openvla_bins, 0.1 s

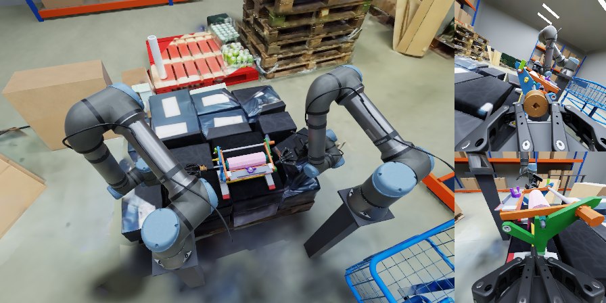R 281 63 1245, -84 46 29, -22 -78 59, 0. L -121 93 1172, 97 -18 13, 20 45 -87, 47. Camera 1146, -1 -61 -79

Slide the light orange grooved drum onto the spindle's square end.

127 128 128 128 128 128 0 130 128 128 129 128 128 19
